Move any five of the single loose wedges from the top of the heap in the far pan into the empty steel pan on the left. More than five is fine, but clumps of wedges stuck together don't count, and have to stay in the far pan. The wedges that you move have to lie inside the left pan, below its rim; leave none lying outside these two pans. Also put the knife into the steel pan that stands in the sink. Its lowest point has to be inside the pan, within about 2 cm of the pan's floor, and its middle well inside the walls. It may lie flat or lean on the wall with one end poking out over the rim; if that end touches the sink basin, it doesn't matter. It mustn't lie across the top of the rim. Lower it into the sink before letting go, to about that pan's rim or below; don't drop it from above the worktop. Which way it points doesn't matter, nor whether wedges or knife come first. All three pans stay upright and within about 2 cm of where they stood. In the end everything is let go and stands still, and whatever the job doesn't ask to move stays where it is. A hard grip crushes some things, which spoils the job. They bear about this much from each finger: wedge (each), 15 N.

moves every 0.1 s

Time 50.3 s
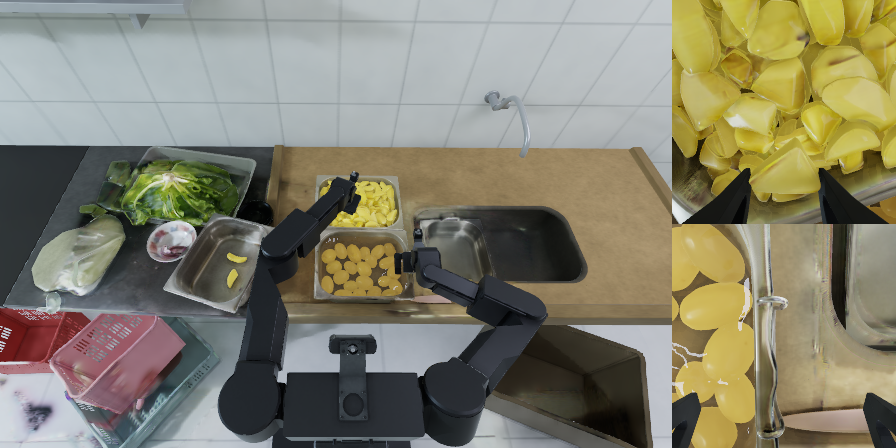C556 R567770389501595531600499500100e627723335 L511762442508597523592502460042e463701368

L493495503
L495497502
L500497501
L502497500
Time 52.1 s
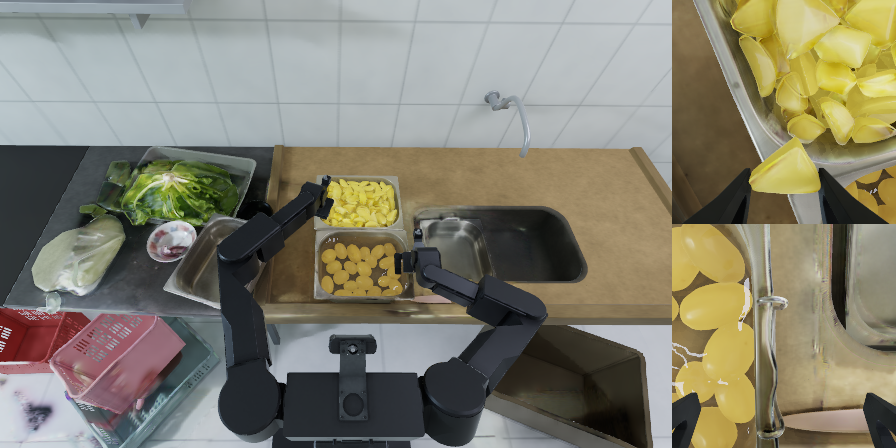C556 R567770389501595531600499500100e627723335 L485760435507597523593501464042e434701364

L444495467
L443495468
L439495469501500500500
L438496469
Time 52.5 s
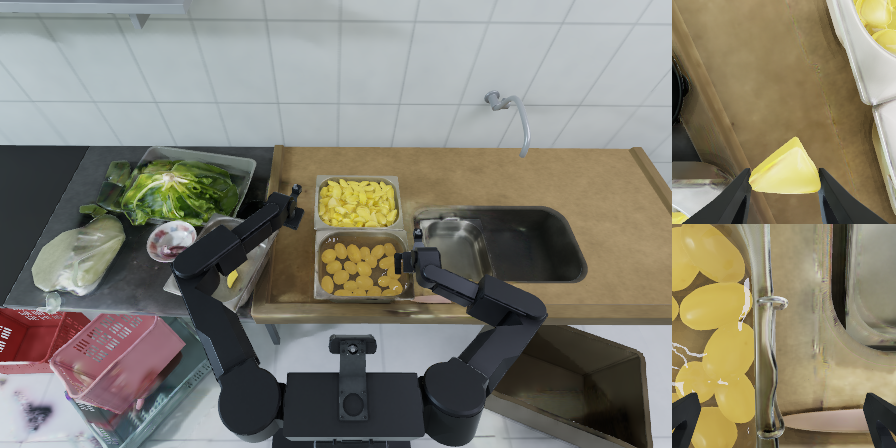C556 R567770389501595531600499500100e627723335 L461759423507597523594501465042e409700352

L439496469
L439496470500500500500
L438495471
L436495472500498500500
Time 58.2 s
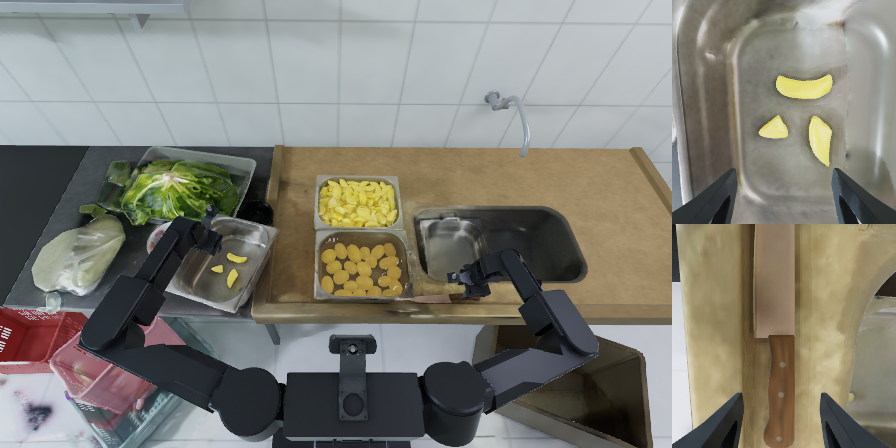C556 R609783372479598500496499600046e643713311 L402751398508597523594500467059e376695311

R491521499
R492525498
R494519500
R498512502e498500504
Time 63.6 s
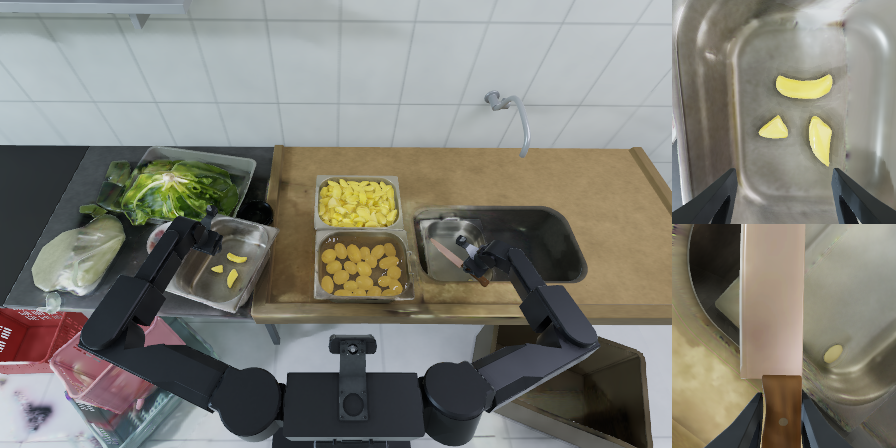C556 R618783395487597521576496565022e642710315 L402751397508597523594500467059e376695311

R504512529499536501500
R502508532500536502500
R502511530500537502500
R504516527499538503500
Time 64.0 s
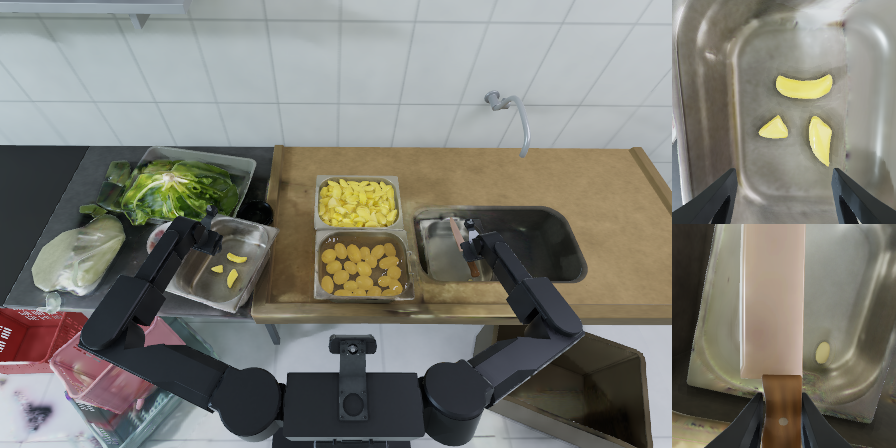C556 R621782409499596528599497515022e637714322 L402751397508597523594500467059e376695311

R503525523498536503500
R503535521498535502500
R501559513497528502500
R501579506495523502500
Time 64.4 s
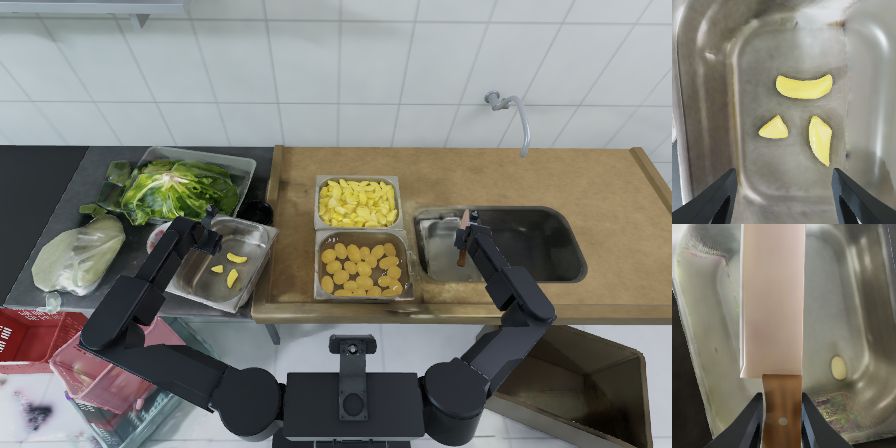C556 R621788420508595531597500475022e630720332 L402751397508597523594500467059e376695311

R504588495493518501500
R506584490494514500500
R508576486495509500500
R509574484495505500500
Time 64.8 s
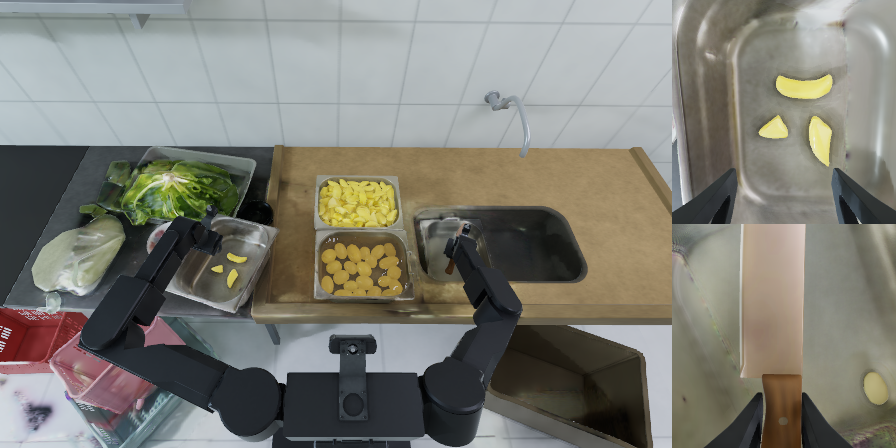C556 R621815424511595528592501461022e616733342 L402751397508597523594500467059e376695311

R508567482495504500500
R508561480494504500500
R508545480495504500500
R509534480495505500500
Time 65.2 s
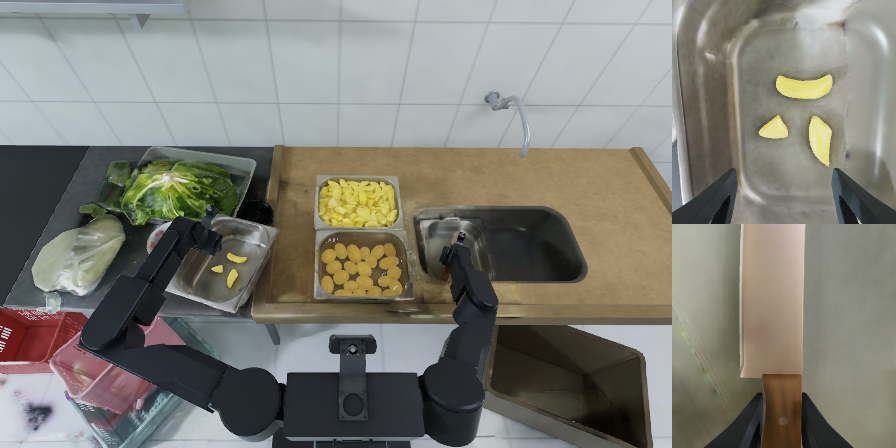C556 R620828424511596527592500460022e605739347 L402751397508597523594500467059e376695311

R507527481496503500500
R508524481496503499500
R501521483496501500525
R499520484496501501525
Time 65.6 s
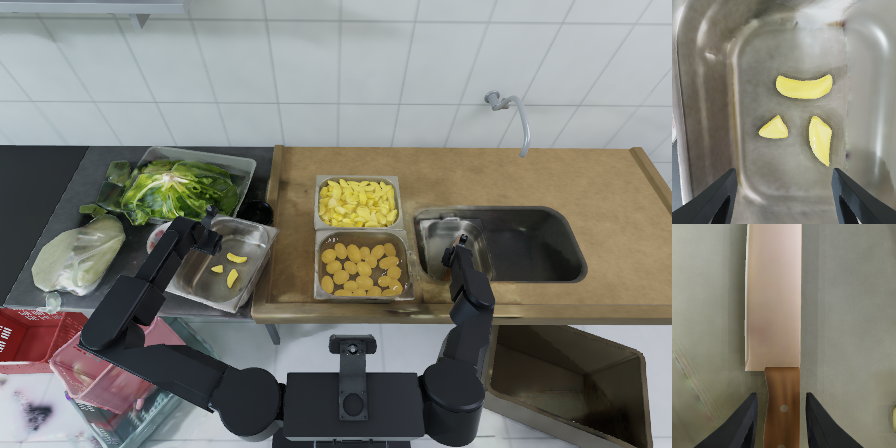C556 R623830423512596526591500458029e603740348 L402751397508597523594500467059e376695311

R499520484496501501517
R500519484496501500500
R500518485497501500500
R499517486497501500500
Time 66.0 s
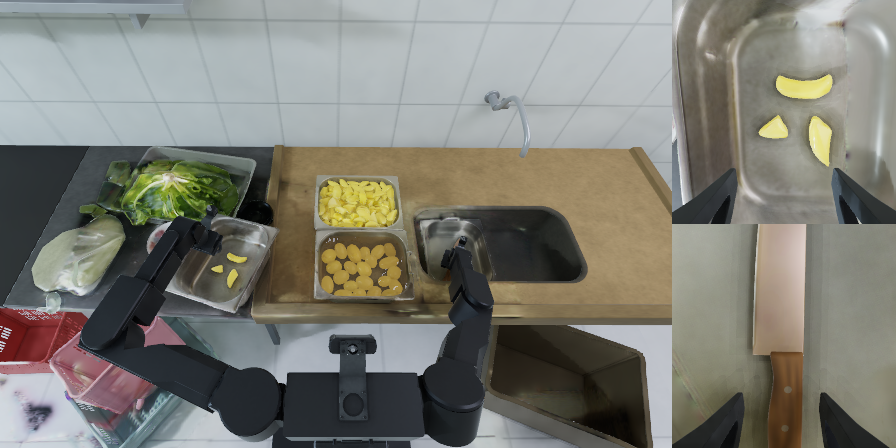C556 R623833421512596525591499458046e603741347 L402751397508597523594500467059e376695311

R499512490
R499504497
hold
hold
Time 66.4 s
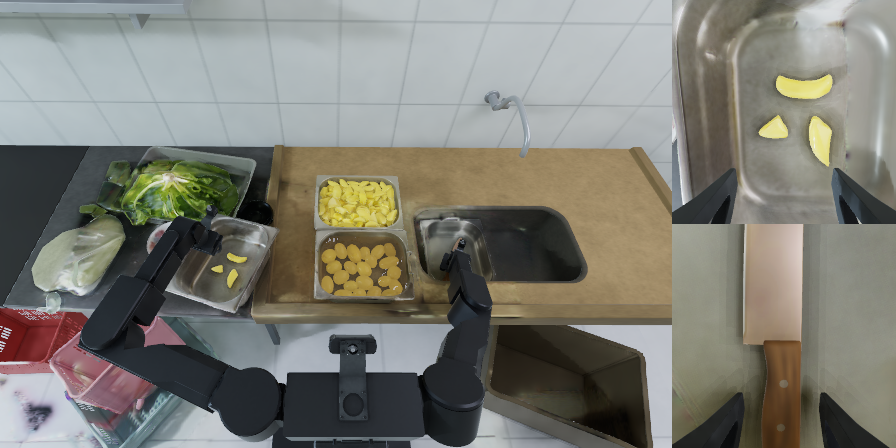C556 R622835419512597523591499458046e604742346 L402751397508597523594500467059e376695311

hold
R499481500500498500500
R497462500499497501500
R494441504500492501500
R495429507501492500500
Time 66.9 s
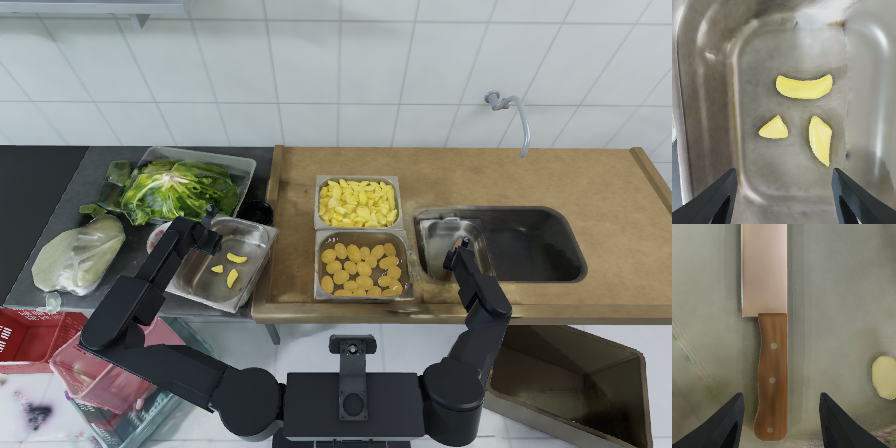C556 R622824415510598517591498458046e614737341 L402751397508597523594500467059e376695311

R488419515503491500500
R487410521505491500500
R490412517504491500500
R495416512503492499500
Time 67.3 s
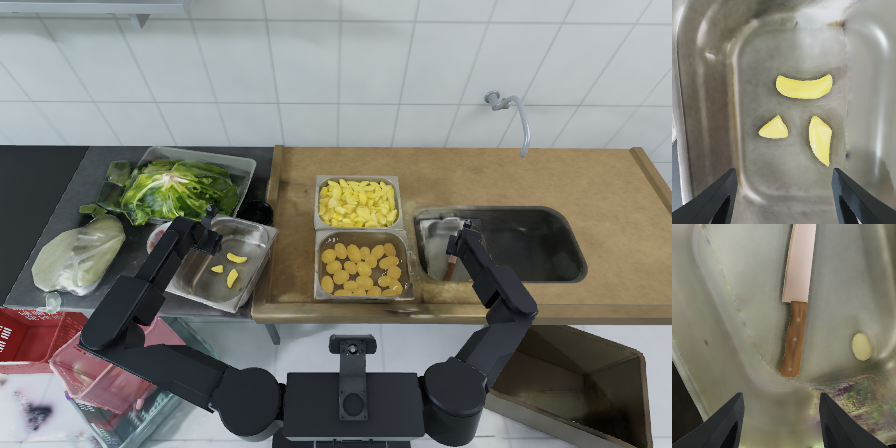C556 R617798417506598517594500466046e623724338 L402751397508597523594500467059e376695311

R494418511503493498500
R491417511503493498500
R479422512503492498500
R472426513503493498500
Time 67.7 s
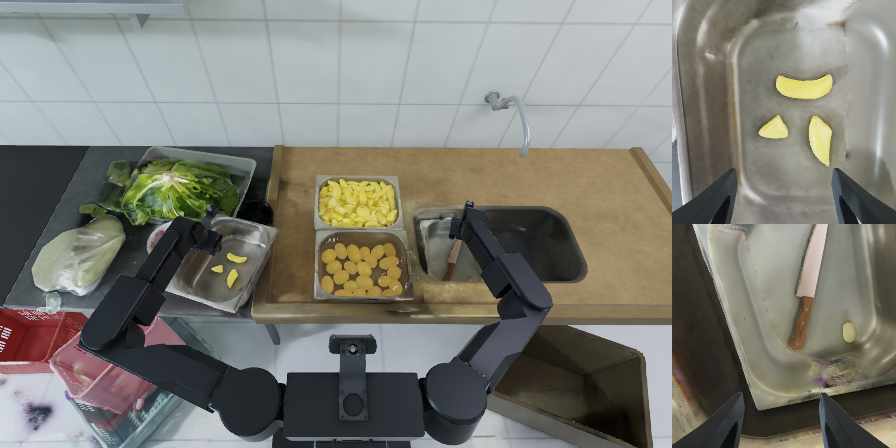C556 R611772419504599515596500473046e626712338 L402751397508597523594500467059e376695311

R458437513502492499525
R447446515502491499525e480463521
R433460517502490498515e470466528
R432467516501491498500
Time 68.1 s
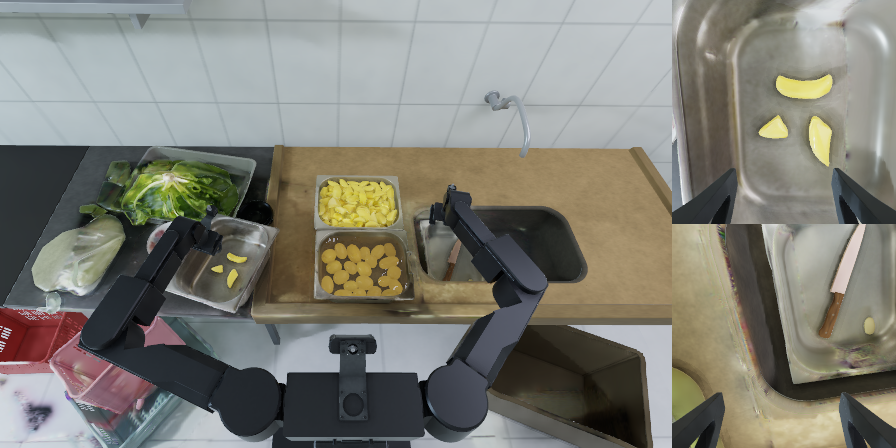C556 R591758423502599513598501481070e618702346 L402751397508597523594500467059e376695311

R432478514501492499500
R433485514501493499500
R434485514501494498500e455476526
R436482516502495499500e450471525
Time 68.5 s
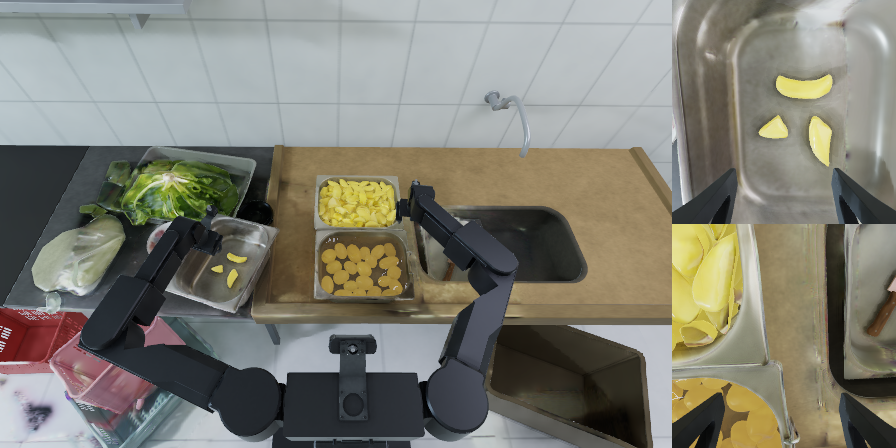C556 R566758426499600509599502489070e604700356 L402751397508597523594500467059e376695311

R441478518503494497500
R441481518502496498500
R452494514501497498500
R461501512502497499500
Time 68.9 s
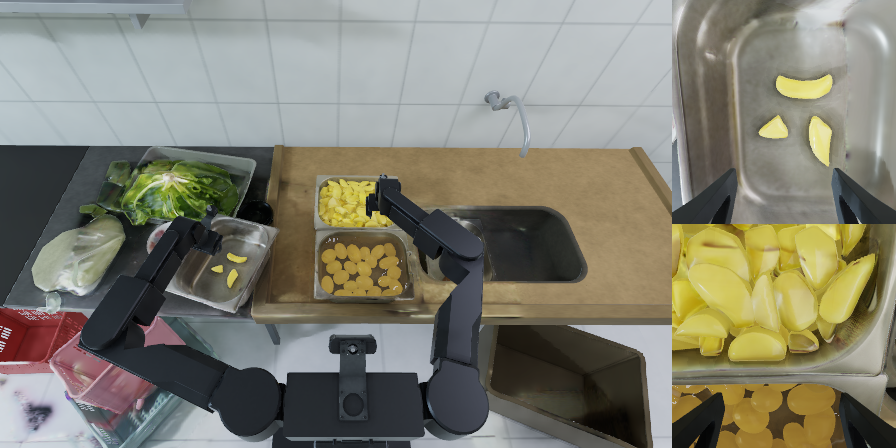C556 R541756431500600510600500497070e584697364 L402751397508597523594500467059e376695311

R485513508e478496505
R501525505e489501502
R512516504501501496500
R507503503
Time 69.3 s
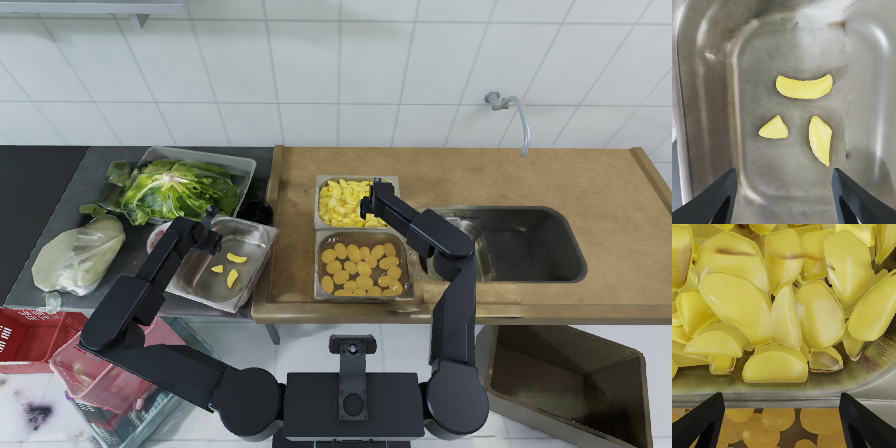C556 R537762433499599511600501497070e578697365 L402751397508597523594500467059e376695311

R503502501
R503501501
R503501500
R503502500
R502502500
R502502500
R502501500
R502501500
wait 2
R497510499
R492518498500499499500
R493521497
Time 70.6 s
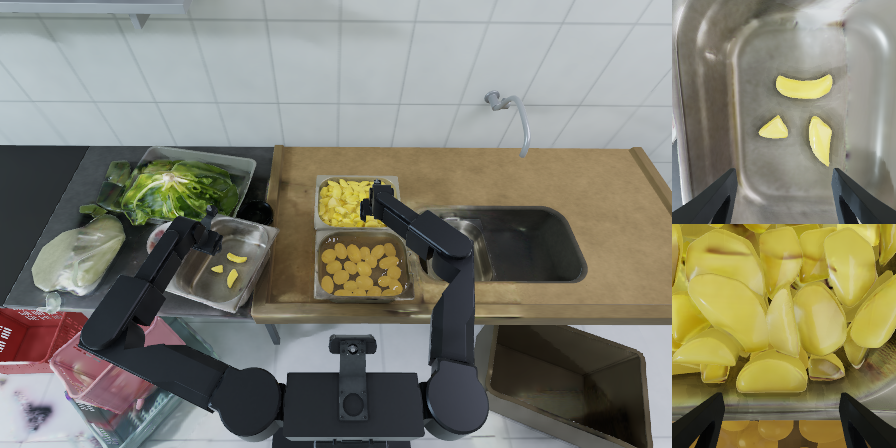C556 R537766432500599511600500498070e578699365 L402751397508597523594500467059e376695311

R493517498
R497511500
R499510501
R498510500e495500501
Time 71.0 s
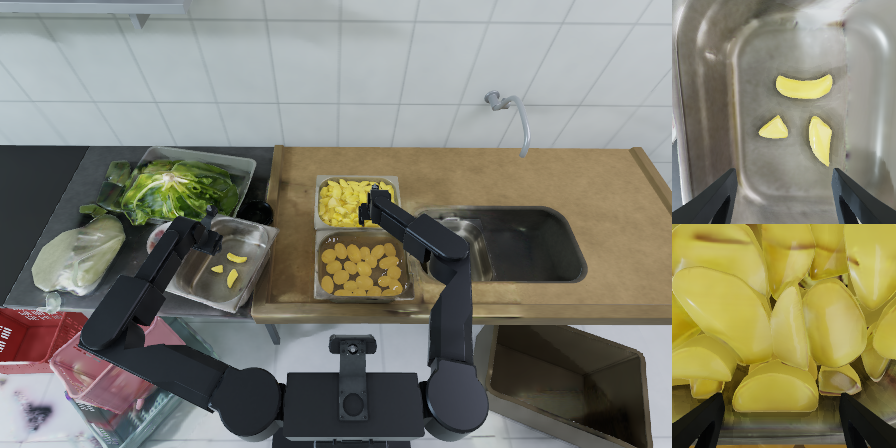C556 R536771432500599511600500498070e577702366 L402751397508597523594500467059e376695311

R498509500e495499501
R497505499
R497507498
R497507498
R497507498
R497507498499499500493
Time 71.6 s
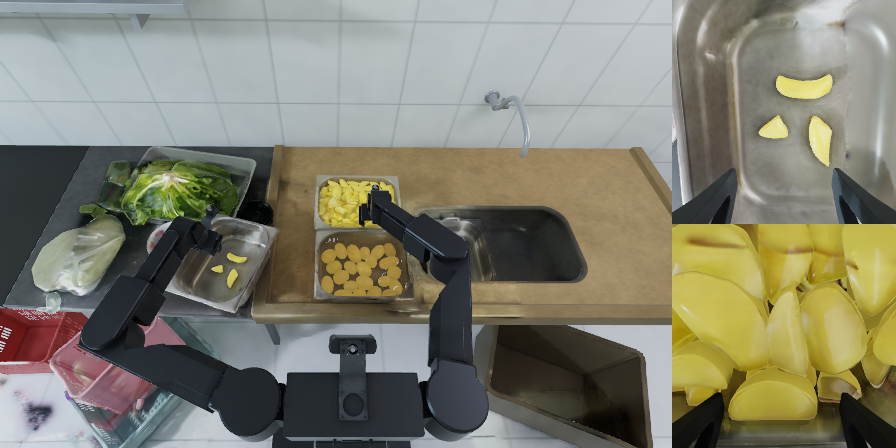C556 R537772433500599511600500498069e576701366 L402751397508597523594500467059e376695311

R497507498499499500493
R497507498499499500495
R495503498
R496503498
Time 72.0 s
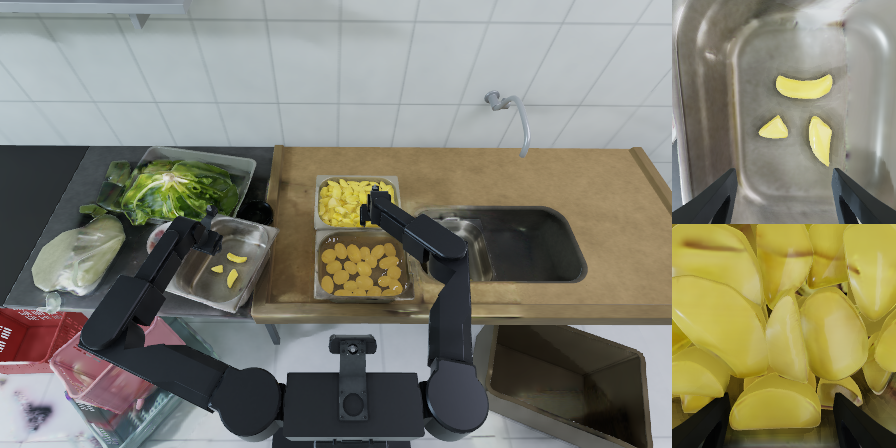C556 R537773433501599512600499498063e575702366 L402751397508597523594500467059e376695311

R497502498
R498502498499500500494
R498502498499500500494
R498502498
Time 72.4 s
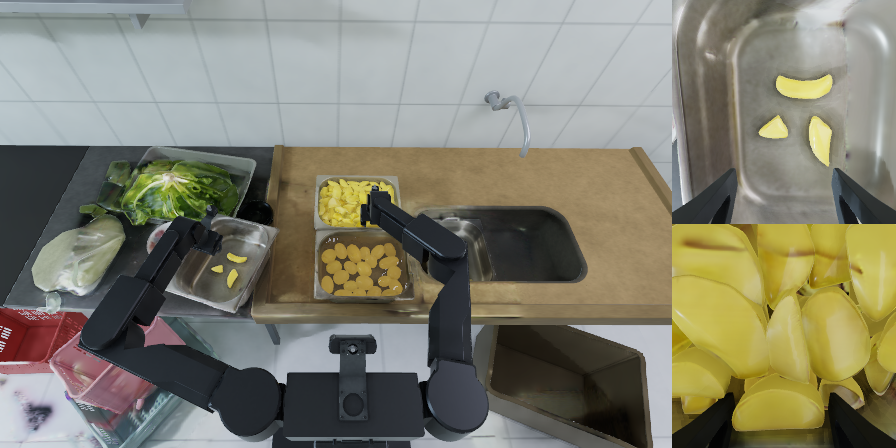C556 R537773433501599512600499498057e575702366 L402751397508597523594500467059e376695311

R498501498
R498501498
R498501498
R498501499500499500495
R498501499500499500495
R499501498
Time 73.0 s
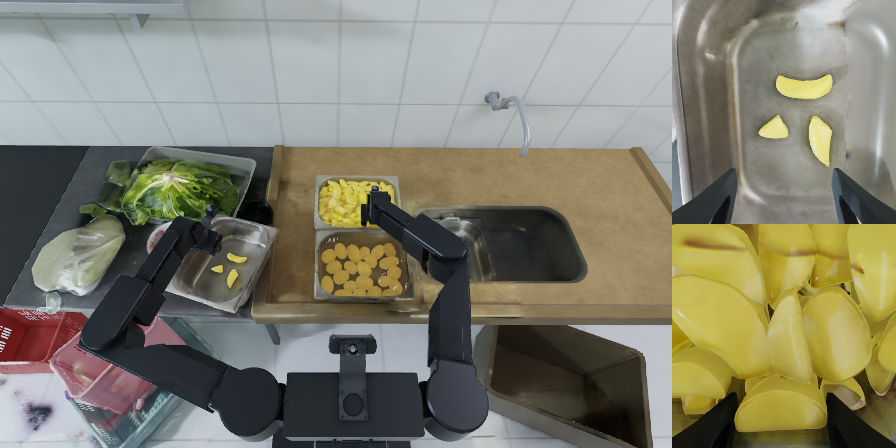C556 R536773433501599512600499498053e575702366 L402751397508597523594500467059e376695311

R499501499
R498501499
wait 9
R499495500
R500489501
R500474501
R500459501
R500461502
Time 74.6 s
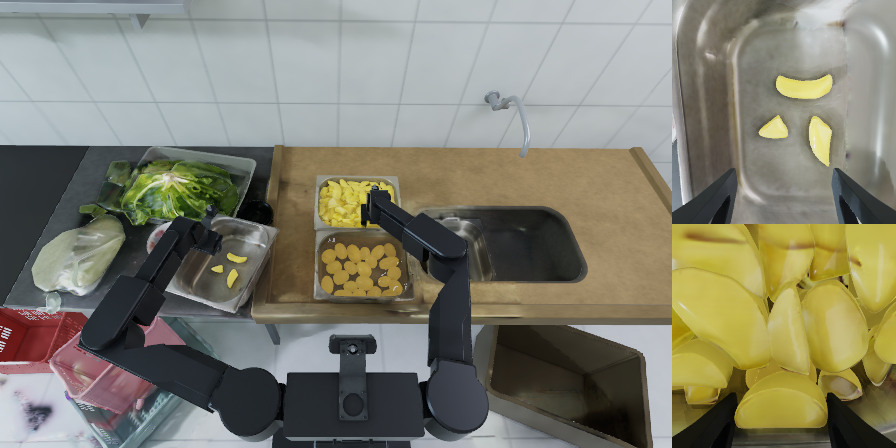C556 R536771432501600509600499498053e575701366 L402751397508597523594500467059e376695311

R500466505503499501500
R500500500500500500500
R500500500
R501498502
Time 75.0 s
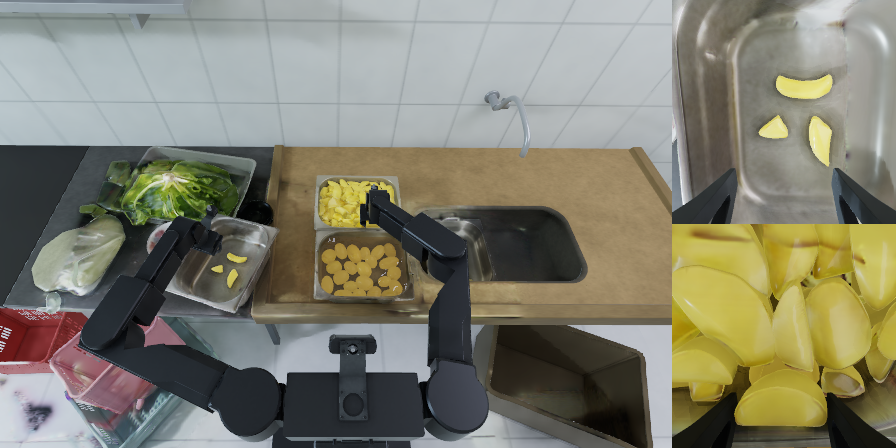C556 R536771432502600509600499498053e575701366 L402751397508597523594500467059e376695311

R501498502
R501498502
R501498502
R501498502
R501498502
R501498502
R501497504
R501495506502500501500
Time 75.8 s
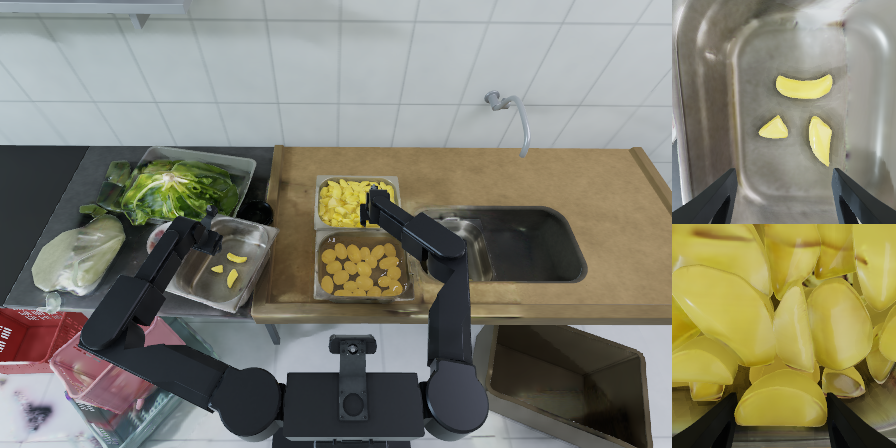C556 R536771432501600508600499499053e574701366 L402751397508597523594500467059e376695311

R501492508503501501500
R503489509504501501500
R503477509503501501500
R503465509503501501500
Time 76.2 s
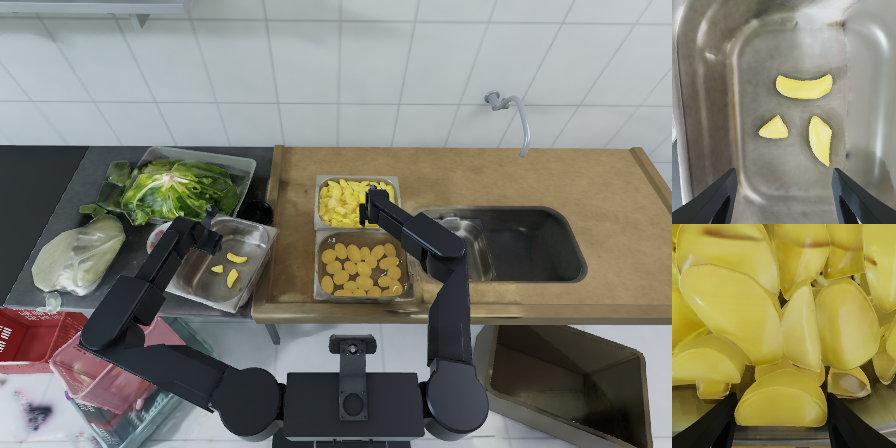C556 R535771432500600508600500499053e574700366 L402751397508597523594500467059e376695311

R504466511504501500500
R505468512505501500500e500477498
R505472513506502500500
R506474513506501499500
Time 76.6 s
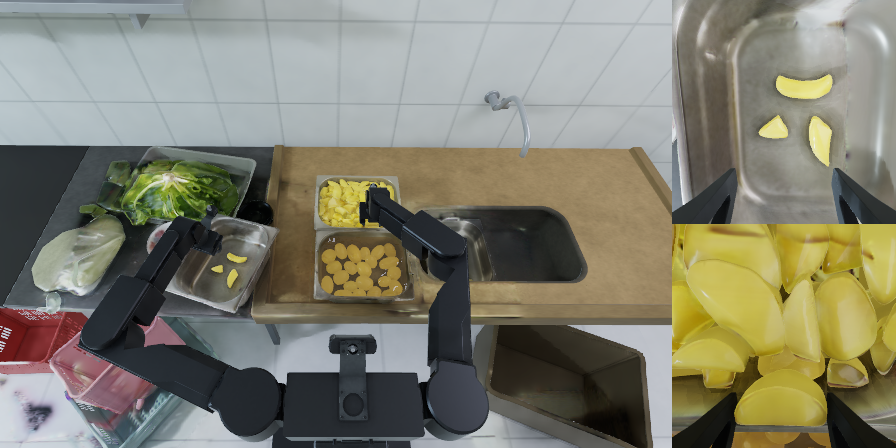C556 R535769431499600506600501499053e574698366 L402751397508597523594500467059e376695311

R504474512506501499500
R505475512505501499500
R504479510504500500500
R503490506
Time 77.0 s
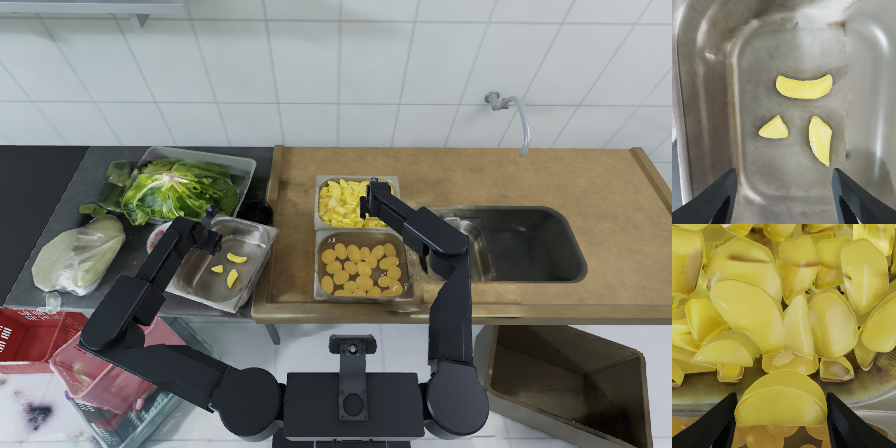C556 R535763434499599510600501499053e574695366 L402751397508597523594500467060e376695311

R503498502
R503499501
R503499501
R502499501
hold
R502499501
R502499501
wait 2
R483499505505498500500
R464498509509496501500
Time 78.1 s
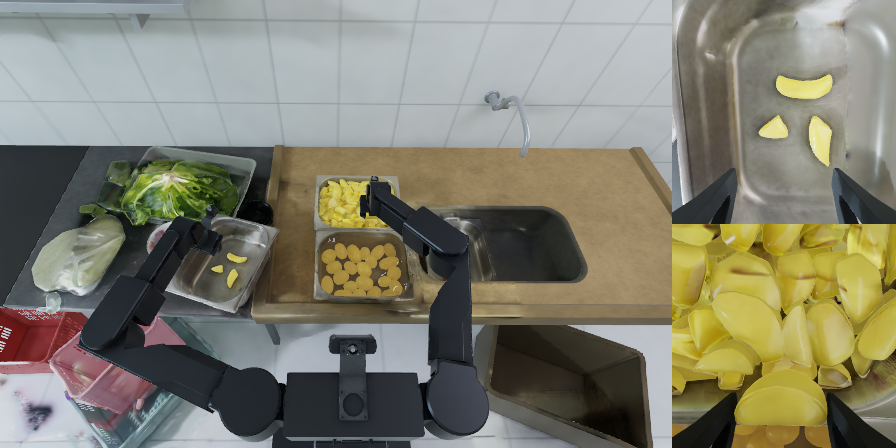C556 R534763436500599515600500499053e572695366 L402751397508597523594500467060e376695311

R444498508510493501500
R432499506511491502500
R434502506511491502500
R441507506510492501500
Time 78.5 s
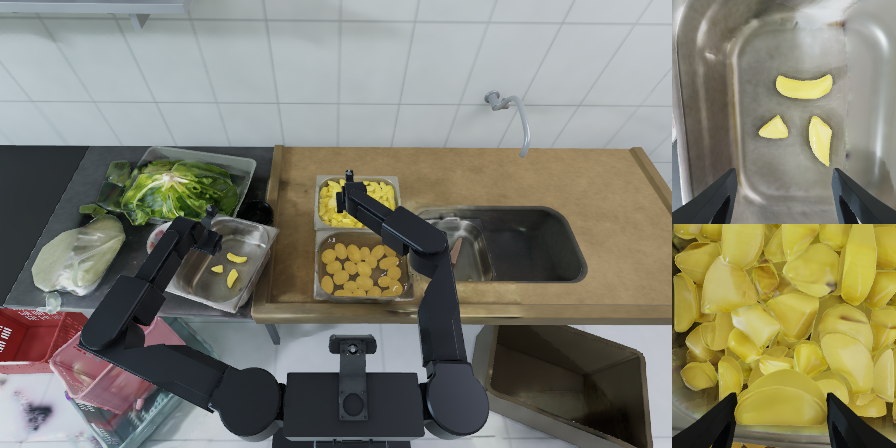C556 R514759441497595532600500508053e561695367 L402751397508597523594500467060e376695311

R449515504508494501500
R453525500505495502500
R472541495500497501500
R488551492496499500500
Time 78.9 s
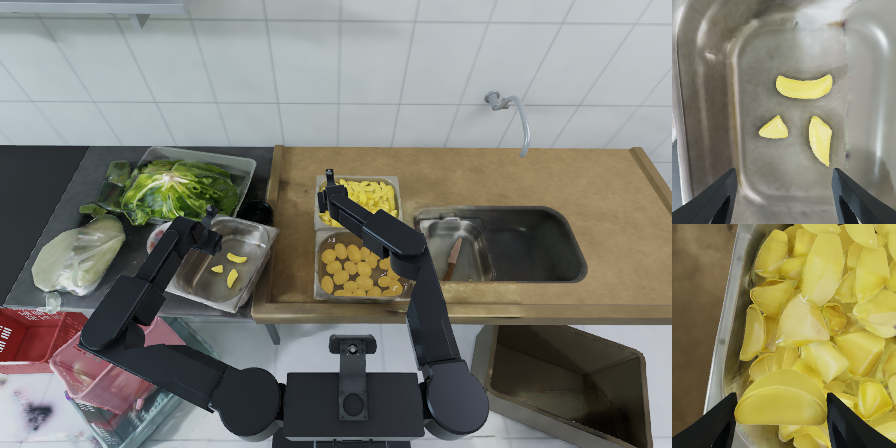C556 R498760445493590544599500516053e548698367 L402751397508597523594500467060e376695311

R498544491496500500500
R499534492496501500500
R495525491497499500500
R495524491497499500500
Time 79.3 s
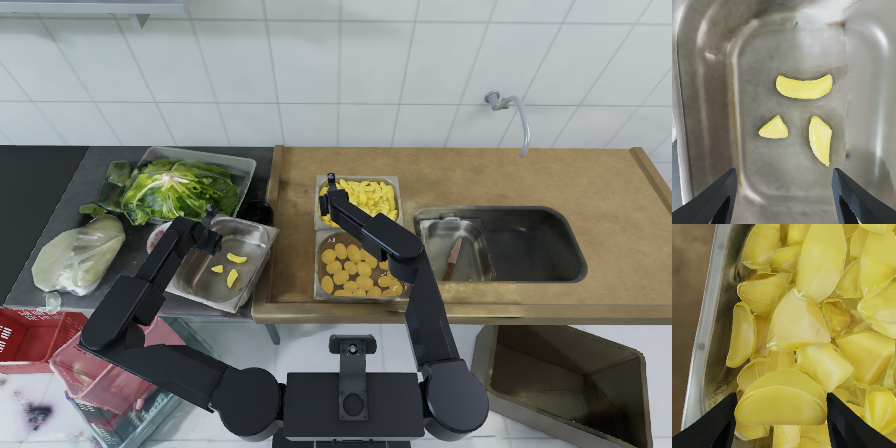C556 R499765446494590544599500514053e547701367 L402751397508597523594500467060e376695311

R493525488496499500512
R494525488496499500512
R493524489496499500508
R493523489496499500500
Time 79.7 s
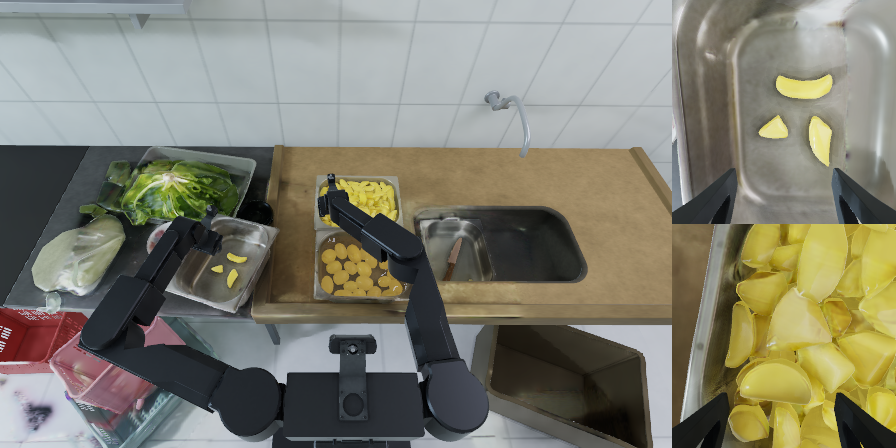C556 R499766446494590544599500514064e547702367 L402751397508597523594500467060e376695311

R493523489496499500500e499517500
R492523488496498500500e499517500
R492519488495499502500
R495507495
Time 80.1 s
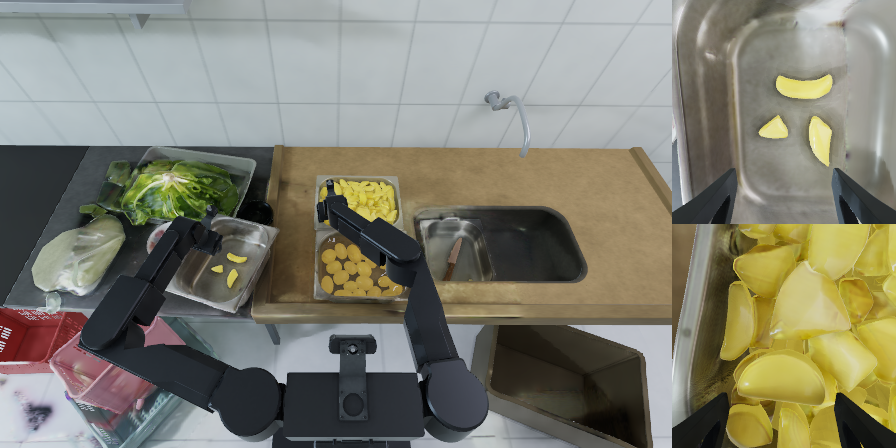C556 R498771444494591541599500515064e547706367 L402751397508597523594500467060e376695311

R498499500
hold
hold
hold
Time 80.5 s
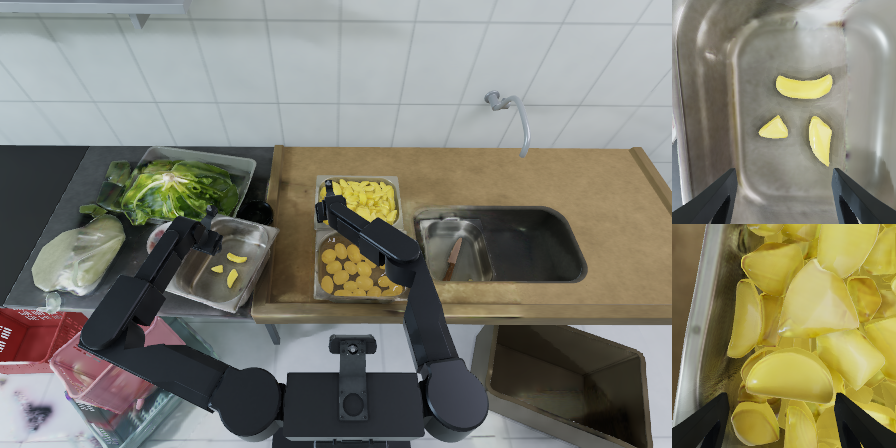C556 R497771443493591540599500516064e546706367 L402751397508597523594500467060e376695311

hold
hold
hold
R502495501 L517501509500499500511
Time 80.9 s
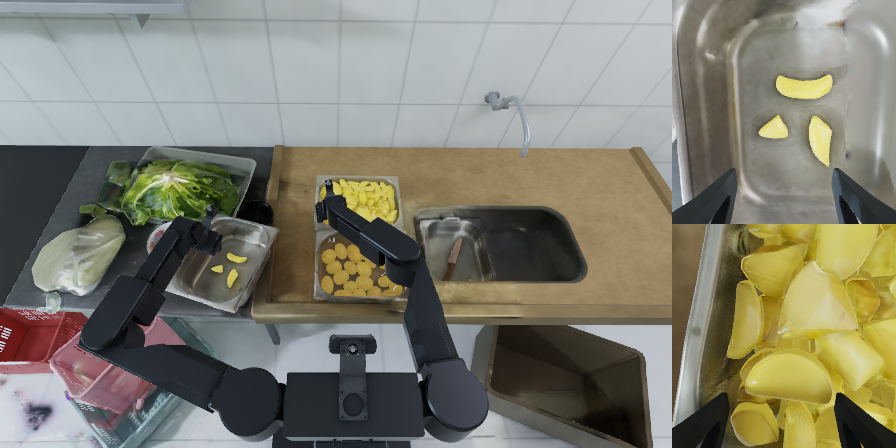C556 R497771443493591540599500516064e547706367 L402751398507597523595500469062e376695313

R503489502 L534502518500499500511
R503474502 L558503527501502500506
R502460503 L572504532501503499500
R523454498 L571504531501502500500
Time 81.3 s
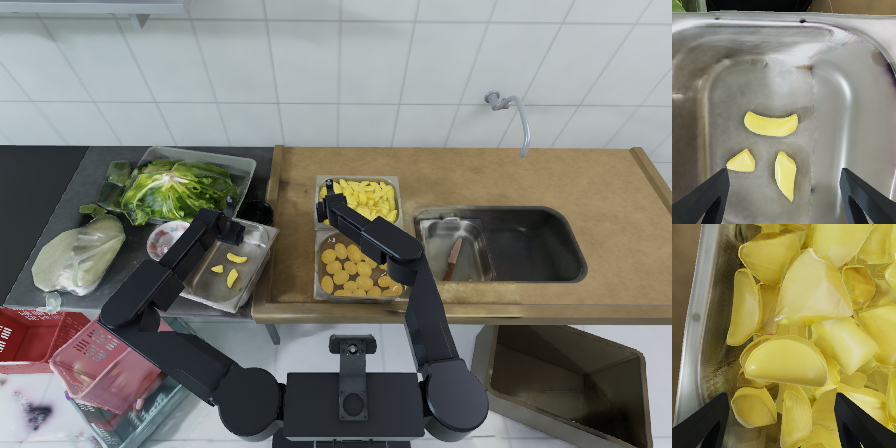C556 R498770441494593537599500516064e548705367 L417752406507597525596500472070e381696323

R545453494502500501500 L567504531501501500500
R567465488500499500500 L565504531501501500500
R569473484499499500500 L564505532501500500500
R561475478499497500500 L562506532501499501500
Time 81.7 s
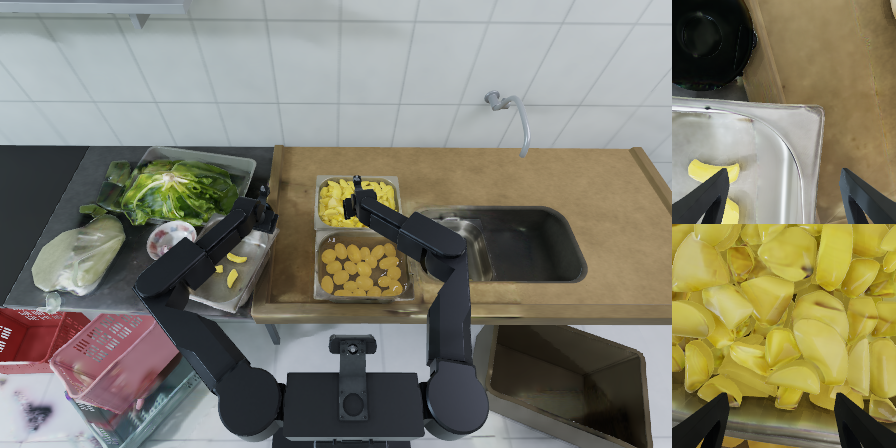C556 R524760436495593535599500514064e577698365 L445752419508596527596499474070e397697342

R558475477499497500500 L562507532501498501500
R562475478499498500500e565486477 L563507531
R566476479499499499500e563488473 L562508531501499500500
R565476481500499500500 L560509532501497500500
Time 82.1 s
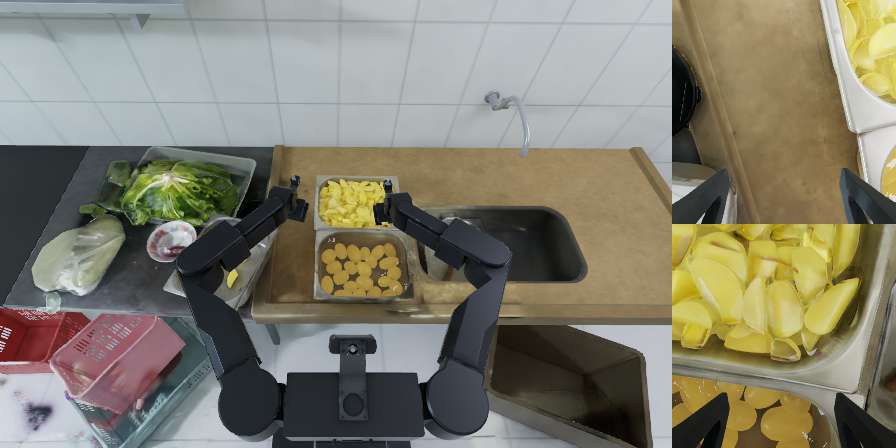C556 R546757428495595530599501514064e598695358 L466752429508595529597499475070e414698356

R564477481500499500500 L559510531500497501500
R565473482500499499500 L560510531501497501500
R567473482500500499500 L560509531501497500500
R557478485 L547517525
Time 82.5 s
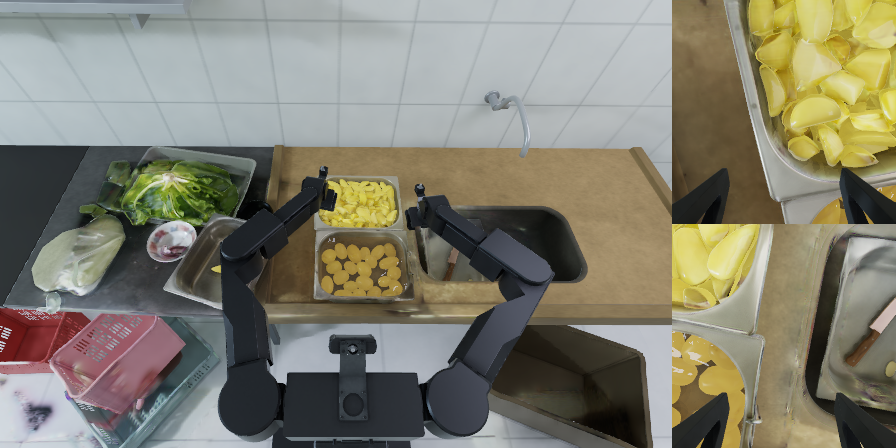C556 R574752419494596526599502515064e619692345 L492754442508595531598500478070e441699366

R547481487501500499500 L535525520500497501500
R523484493 L514534510499496501500
R507484500 L503539503499497501500
R499486502 L499527499
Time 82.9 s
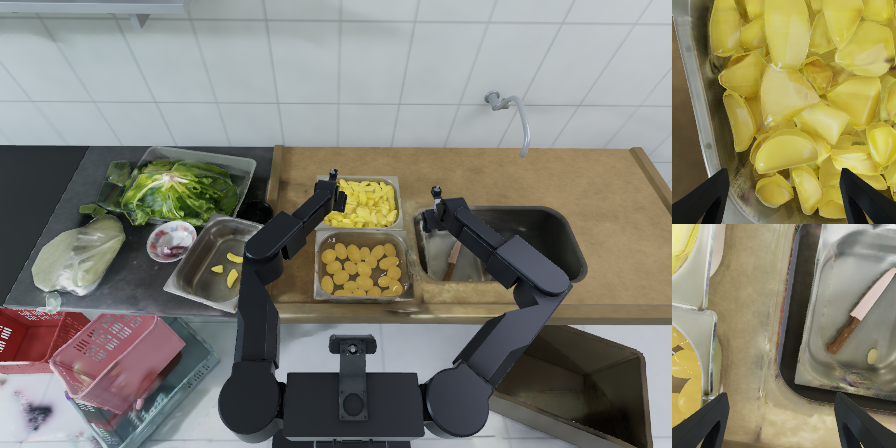C556 R584751416495597525599501515064e625691338 L498764446507595531598499481070e453704368

R498487502 L500514498
R499489502 L504502500
R499495501 L504500500
L504500500
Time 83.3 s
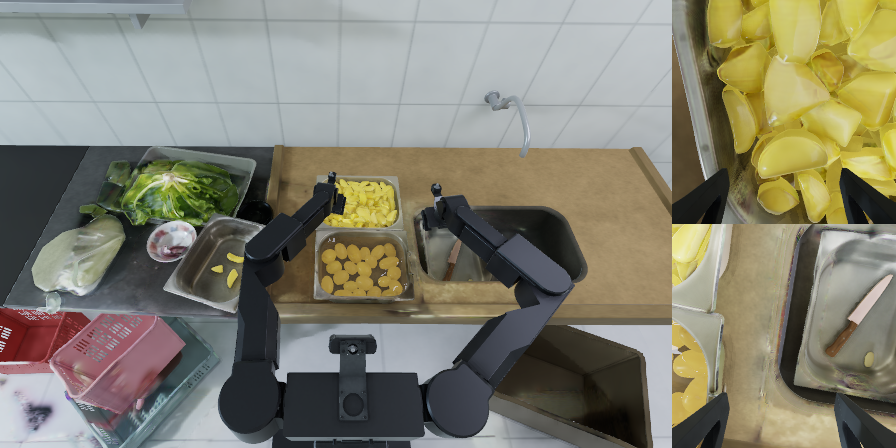C556 R583748417495596526599501516064e625690338 L497766446506595531598499482070e453706368

L504500500
L505500500
L504500500
L502500500
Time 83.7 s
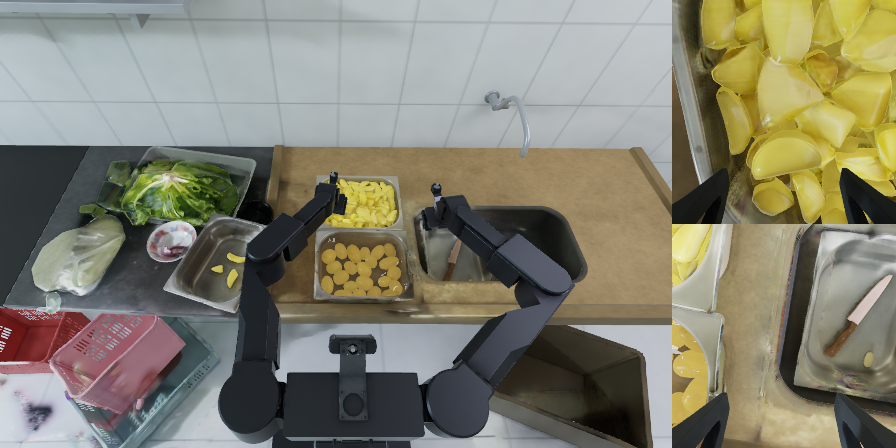C556 R583748417495596527599501516064e625690338 L498766446506595531598500481070e454706368

hold
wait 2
L501508500
L503516501
L503520499
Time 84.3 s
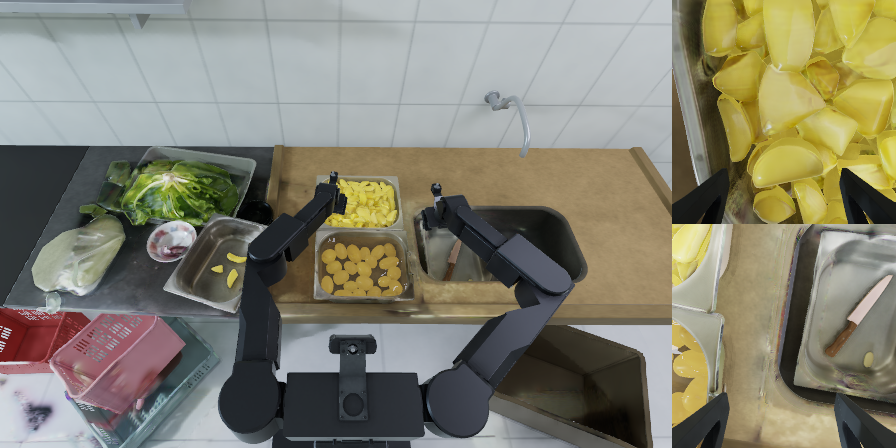C556 R583748417495596527599501516064e625690338 L499768447506594532598500481070e455706368

L502522496
L500517497
L499512499
L500509499
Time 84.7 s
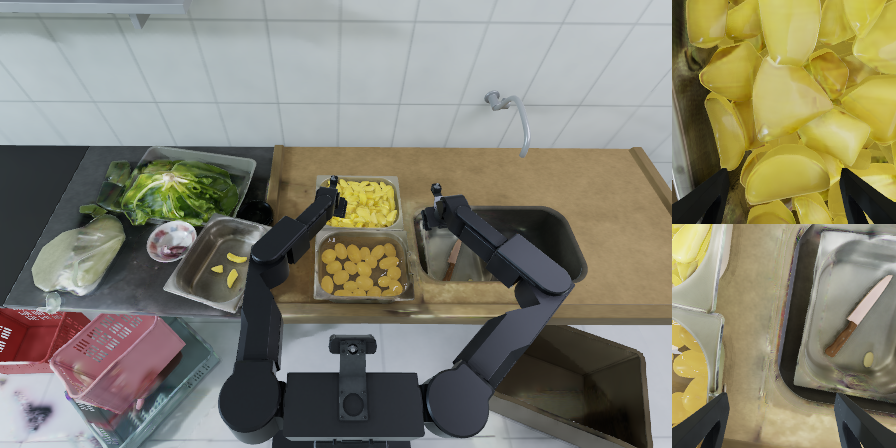C556 R583748417495596527599501516064e625690338 L498772447506595532598500481070e456709368

L501509498
L501508497
L501507497
L502506497499501500493
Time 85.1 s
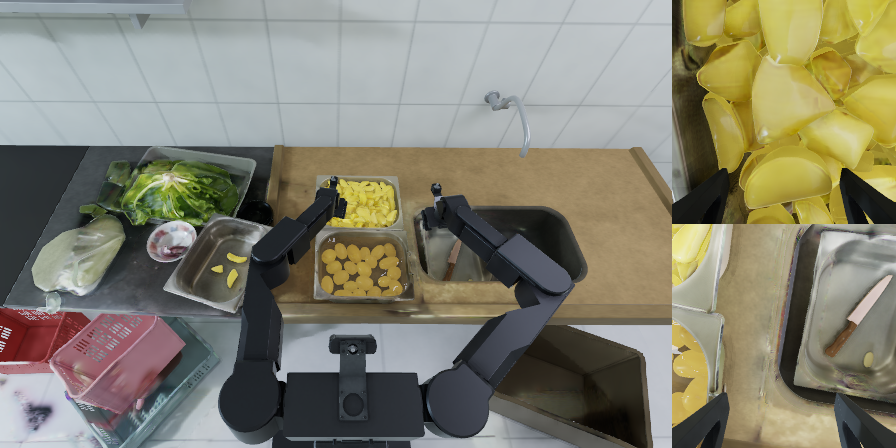C556 R583748417495596527599500516064e625690338 L498773447506595532598500481070e456709368

L502506497499501500493
L501506497
L501505498
L501504498
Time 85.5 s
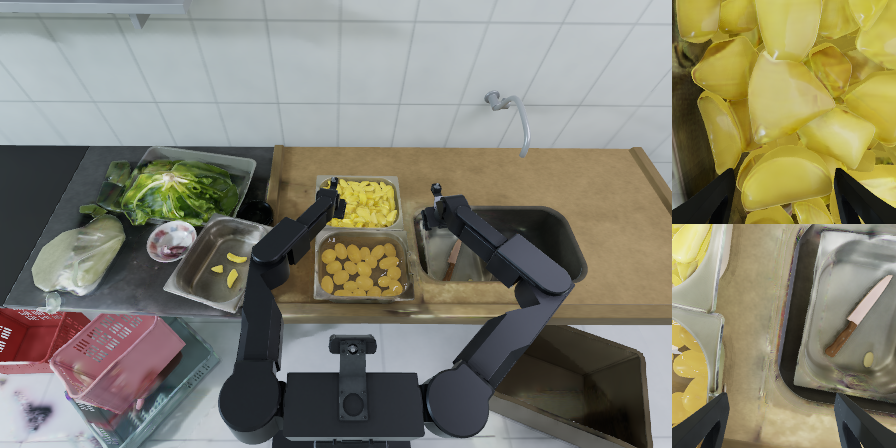C556 R583748417495596527599500516064e625690338 L499774447506595531598500481062e456710368

L501502499
L501501500500500500493
L501501499500500500493
hold
